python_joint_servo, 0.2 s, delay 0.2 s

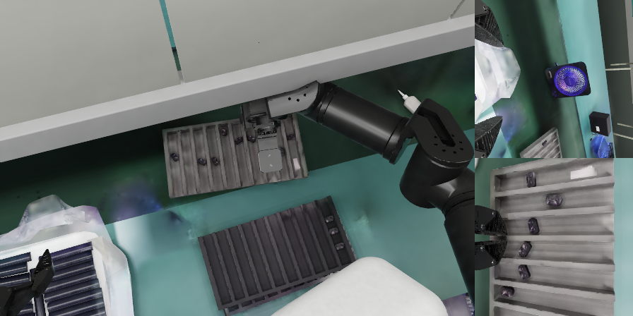R joints -71 -13 81 -53 48 -38 65, 565 -66 74, 24 -4 -97, 11 99 -1, 4. L joints 11 15 46 -131 -17 55 -80, 378 459 233, 77 -28 -57, -34 -94 0, 92. Camera 168 89 1128, 29 -8 -95, -26 -97 0
right.servo_j([-1.234, -0.228, 1.416, -0.922, 0.839, -0.657, 1.126])
right.gripper.move(0.004)
left.servo_j([0.196, 0.270, 0.810, -2.288, -0.297, 0.965, -1.388])
left.gripper.move(0.092)

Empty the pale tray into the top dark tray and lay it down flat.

right.servo_j([-1.100, -0.535, 1.371, -1.603, 0.905, -0.452, 1.304])
right.gripper.move(0.000)
